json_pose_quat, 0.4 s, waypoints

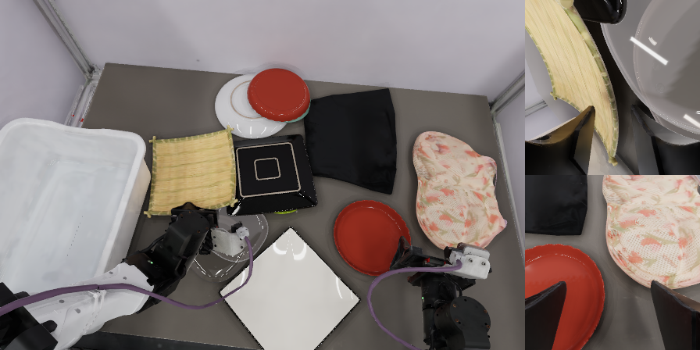R 313 -319 80, 97 -13 -20, -14 -99 -2, 89. L 345 187 30, 74 -10 -67, -68 -12 -73, 40. Camera 124 4 770, 41 4 -91, 10 -99 1
{"right": {"position": [0.313, -0.319, 0.080], "rotation": [0.036, 0.771, -0.058, 0.633], "gripper": 0.089}, "left": {"position": [0.345, 0.187, 0.030], "rotation": [0.234, -0.670, 0.621, -0.332], "gripper": 0.040}}

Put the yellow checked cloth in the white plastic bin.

{"left": {"position": [0.363, 0.188, 0.032], "rotation": [0.235, -0.666, 0.619, -0.344], "gripper": 0.035}}
